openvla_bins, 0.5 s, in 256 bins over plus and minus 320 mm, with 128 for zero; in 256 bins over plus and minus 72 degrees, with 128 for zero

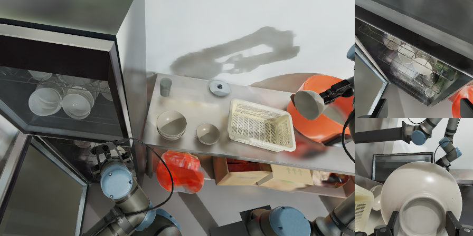R 603 -78 781, -93 37 3, -21 -47 -86, 60. L -267 170 743, -37 1 93, 88 -32 35, 88. Camera 939, 10 -56 -82

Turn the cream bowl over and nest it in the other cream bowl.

128 128 128 128 128 128 58 161 132 124 139 132 131 255
